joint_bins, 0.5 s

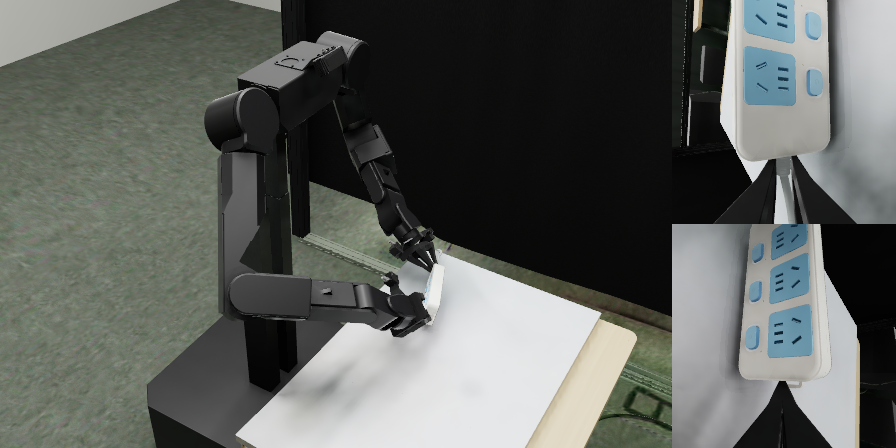R joints -28 35 58 -86 32 27 -15, 517 -69 56, 30 78 -55, 64 26 72, 0. L joints -4 -28 -42 105 -39 -9 -36, 450 110 53, 82 -21 -53, -57 -22 -79, 11. Torso joints 60. Base. Camera 1010 -1291 1209, -43 71 -56, 85 52 0

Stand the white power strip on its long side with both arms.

140 129 128 138 148 91 118 0 121 132 118 101 75 174 138 1 128 128 128 128
